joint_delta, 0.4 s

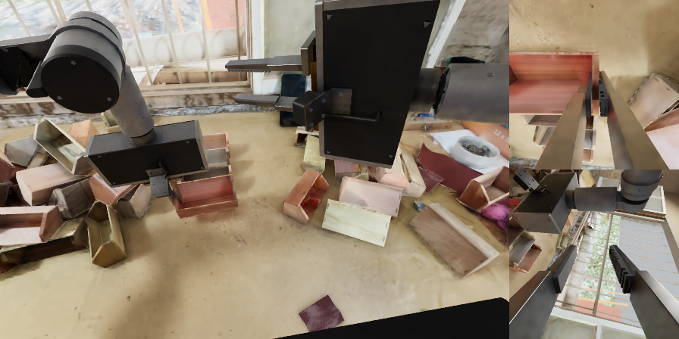R joints 39 54 7 -128 58 43 -23, 422 -34 327, 58 80 -15, -5 22 97, 36. L joints -30 87 4 -86 -112 87 95, 481 103 70, 14 -4 -99, -5 100 -5, 6. Torso joints 648. Base. Head -9 43. Camera 143 -7 446, 73 -10 -68, -15 -99 -1

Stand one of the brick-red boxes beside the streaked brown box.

R500500500500500500500498 L494504517476520493510494 B500500500 E500500
